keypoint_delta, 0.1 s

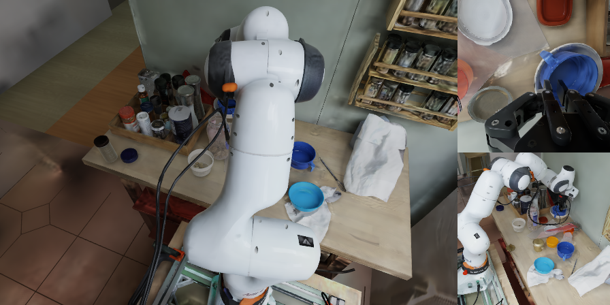R 43 748 903, -15 98 10, -83 -18 52, 15. Camera 854, 0 77 64, 100 0 0

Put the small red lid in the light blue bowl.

R498492487545505487462494499
